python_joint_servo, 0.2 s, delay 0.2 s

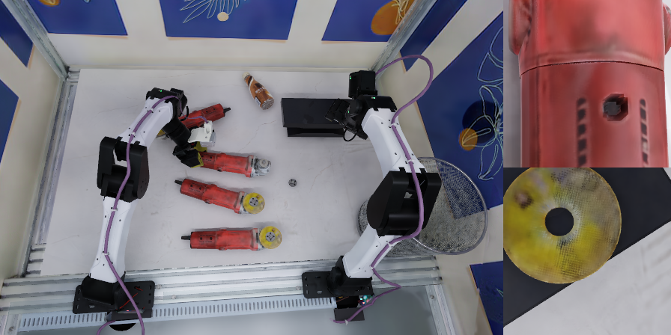R joints -4 111 94 -49 12 28, 463 -372 145, 39 -23 -89, -55 -83 -2, 84. L joints -16 148 126 -81 39 86, 399 80 33, -35 -55 -76, -94 20 28, 50. Camera -18 23 925, 39 -10 -91, -6 -99 9
right.servo_j([-0.062, 1.931, 1.638, -0.848, 0.218, 0.488])
right.gripper.move(0.084)
left.servo_j([-0.280, 2.581, 2.194, -1.411, 0.683, 1.507])
left.gripper.move(0.050)

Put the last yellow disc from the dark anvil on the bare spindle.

right.servo_j([-0.049, 1.941, 1.642, -0.781, 0.256, 0.445])
right.gripper.move(0.085)
left.gripper.move(0.009)
